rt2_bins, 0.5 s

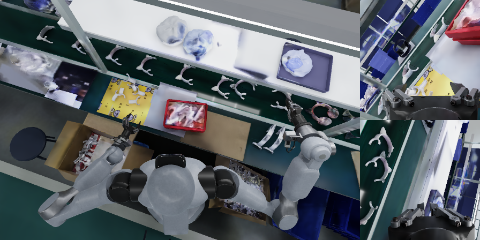R 374 -574 470, 92 -4 -40, 40 19 90, 12. L 424 248 142, 89 -31 -34, -46 -52 -72, 90. Camera 1 -21 1312, 32 -2 -95, -3 -100 1

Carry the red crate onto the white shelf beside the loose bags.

0 128 167 98 117 122 146 177 129 117 128 155 111 108 0
